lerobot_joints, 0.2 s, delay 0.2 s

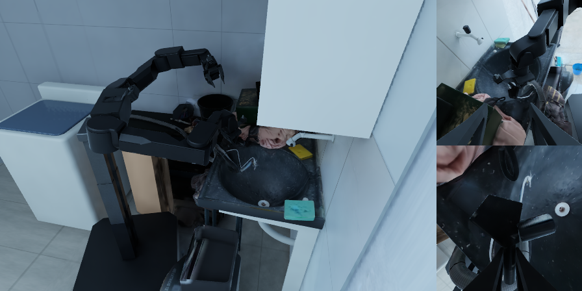R joints -83 15 88 -80 -85 -35 72, 548 -5 72, 24 15 -96, 50 -87 -2, 13. L joints 109 -51 -98 75 82 -59 -16, 497 171 325, 23 -88 -42, -95 -10 -31, 49. Camera 316 -1114 826, 11 82 -56, 99 -14 0
{"right_j1.pos": -83.2, "right_j2.pos": 15.3, "right_j3.pos": 87.7, "right_j4.pos": -79.9, "right_j5.pos": -85.0, "right_j6.pos": -34.9, "right_j7.pos": 72.0, "right_grip.pos": 13, "left_j1.pos": 109.4, "left_j2.pos": -51.0, "left_j3.pos": -97.5, "left_j4.pos": 75.3, "left_j5.pos": 82.1, "left_j6.pos": -59.3, "left_j7.pos": -15.8, "left_grip.pos": 49}

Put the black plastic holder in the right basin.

{"right_j1.pos": -85.1, "right_j2.pos": 19.6, "right_j3.pos": 89.3, "right_j4.pos": -75.6, "right_j5.pos": -89.2, "right_j6.pos": -30.1, "right_j7.pos": 71.0, "right_grip.pos": 0, "left_j1.pos": 109.4, "left_j2.pos": -51.0, "left_j3.pos": -97.5, "left_j4.pos": 75.3, "left_j5.pos": 82.1, "left_j6.pos": -59.3, "left_j7.pos": -15.8, "left_grip.pos": 50}
